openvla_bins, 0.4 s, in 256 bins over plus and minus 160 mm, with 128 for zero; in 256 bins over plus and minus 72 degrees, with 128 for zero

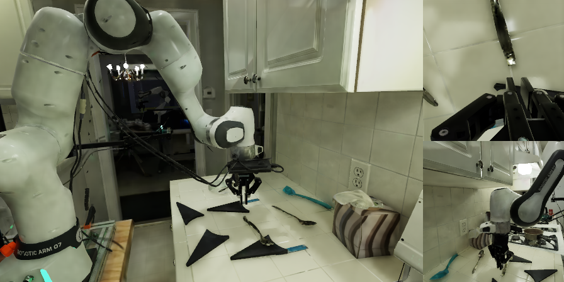R 119 220 776, 5 97 23, -100 5 1, 14. Camera 462, -4 -97 -23

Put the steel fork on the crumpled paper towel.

139 148 76 128 106 123 115
